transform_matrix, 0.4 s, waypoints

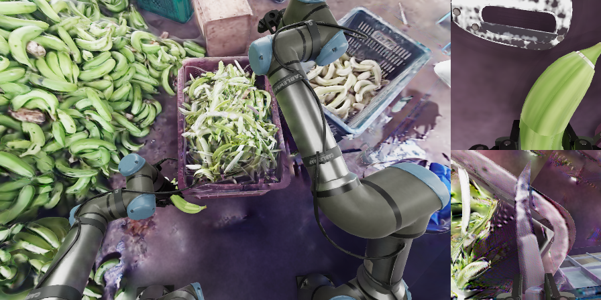R 809 -157 304, 13 9 -99, 56 -83 0, 24. L 386 226 23, -26 -29 -92, 60 -80 8, 42. Camera 292 53 925, 32 -5 -95, -6 -100 3
right matrix: 0.821 0.556 0.128 0.809 0.549 -0.831 0.086 -0.157 0.154 0.000 -0.988 0.304; gripper: 0.024
left matrix: 0.758 0.600 -0.256 0.386 0.532 -0.796 -0.290 0.226 -0.378 0.084 -0.922 0.023; gripper: 0.042

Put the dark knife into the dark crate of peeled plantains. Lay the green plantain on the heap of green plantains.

right matrix: 0.822 0.554 0.132 0.809 0.547 -0.832 0.087 -0.158 0.158 0.000 -0.987 0.308; gripper: 0.000
left matrix: 0.766 0.591 -0.255 0.386 0.523 -0.802 -0.289 0.227 -0.375 0.088 -0.923 0.032; gripper: 0.002
